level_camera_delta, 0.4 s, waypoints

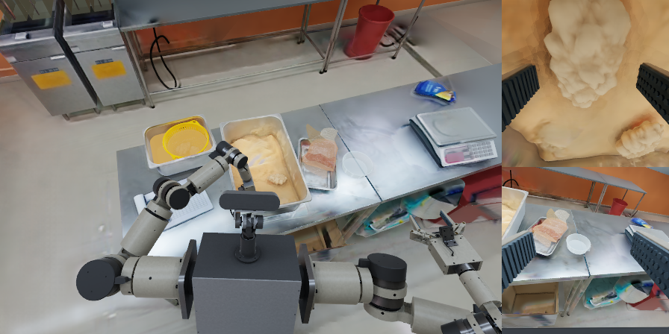R 533 747 338, 2 36 93, 96 -26 8, 76. L 37 1126 590, 18 98 5, -23 -1 97, 76. Camera 1189, 2 83 56, 100 -2 0

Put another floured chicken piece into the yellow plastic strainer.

L501511499499500500500
